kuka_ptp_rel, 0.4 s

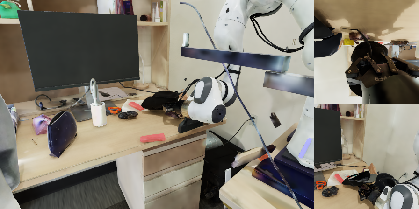R joints -20 43 34 -140 -158 98 157, 588 102 75, 95 -18 -25, 18 98 -3, 44. Camera -75 752 446, 70 -61 -37, -65 -76 0

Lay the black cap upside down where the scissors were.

PTP_REL {A1 2.50, A2 6.58, A3 -0.07, A4 -3.43, A5 -0.26, A6 -13.81, A7 0.76}
GRIP(44.0)
